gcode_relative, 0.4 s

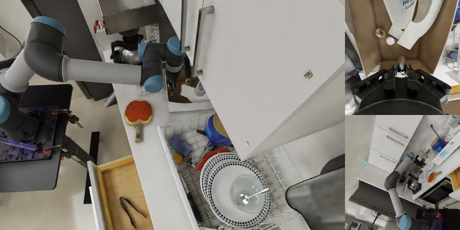R 773 143 122, -9 0 -100, 0 -100 0, 24. Camera 730 -513 1076, 4 45 -89, 100 -7 0

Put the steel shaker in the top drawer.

G91 G1 X-3.5 Y-0.4 Z22.8 A0.2 B-6.3 C0.0 S0.8
